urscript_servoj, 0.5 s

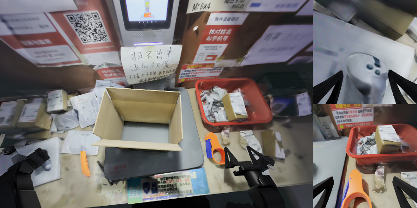R joints 2 4 -1 -113 -6 0 42, 442 -217 171, 93 3 -36, 2 -100 -4, 99. L joints 32 -38 26 32 12 -6 -45, 446 705 37, 43 37 -83, 65 -76 0, 77. Camera 393 145 714, 44 -4 -90, -3 -100 3
servoj([0.0313, 0.0703, -0.0139, -1.9713, -0.1121, -0.0075, 0.7391]) # right
rq_move(3) # right
servoj([0.5583, -0.6652, 0.4605, 0.5542, 0.2156, -0.0975, -0.7769]) # left
rq_move(59) # left

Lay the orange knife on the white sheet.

servoj([0.0248, 0.0724, -0.0155, -1.9689, -0.1147, -0.0068, 0.7425]) # right
servoj([0.4762, -0.6534, 0.4993, 0.8285, 0.2458, -0.0723, -0.9826]) # left
rq_move(58) # left
